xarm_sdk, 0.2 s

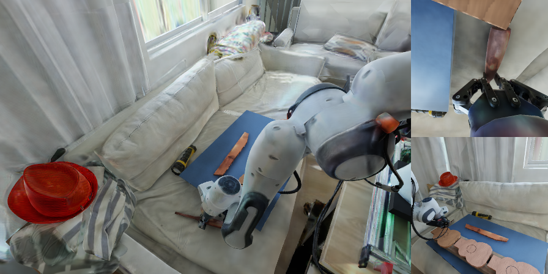R 549 307 12, 32 12 -94, -33 94 1, 28. Camera 261 548 856, 49 -54 -68, -78 -62 -7
arm.set_servo_cartesian([548.7, 306.8, 12.2, 179.6, 20.1, -160.8])
arm.set_gripper_position(271)

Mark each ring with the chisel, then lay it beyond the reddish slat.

arm.set_servo_cartesian([547.8, 306.3, 13.2, 180.1, 20.3, -160.6])
arm.set_gripper_position(0)
